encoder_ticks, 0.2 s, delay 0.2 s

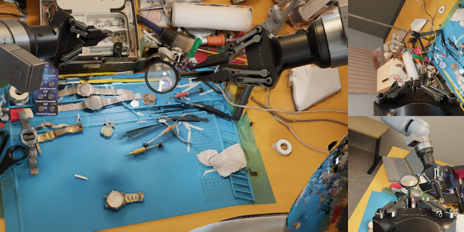R joints -3 31 -14 120 44 -29 -57, 360 8 368, 3 85 -52, 95 13 28, 15. L joints 8 -11 28 -115 -6 -14 30, 494 139 277, 49 -73 -48, -50 21 -84, 5. Camera -7 201 947, 44 -22 -87, -10 -97 20
2016,2399,1885,3417,2548,1716,1401,15,2143,1925,2368,745,1979,1891,2390,5

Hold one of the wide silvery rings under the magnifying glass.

2016,2399,1885,3417,2548,1716,1401,0,2249,2034,2422,645,2234,1799,1996,0
